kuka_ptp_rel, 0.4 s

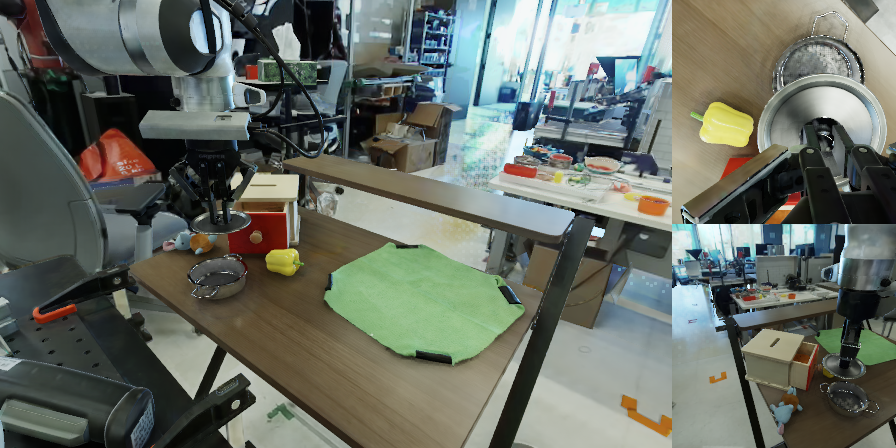R joints 5 30 16 -124 -19 154 -13, 521 206 128, 2 0 -100, -74 67 -1, 17. Camera 244 -343 379, 65 64 -41, 72 -70 3

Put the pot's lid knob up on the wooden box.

PTP_REL {A1 2.94, A2 6.28, A3 -0.18, A4 13.45, A5 -0.04, A6 -7.40, A7 0.51}
GRIP(0.1)
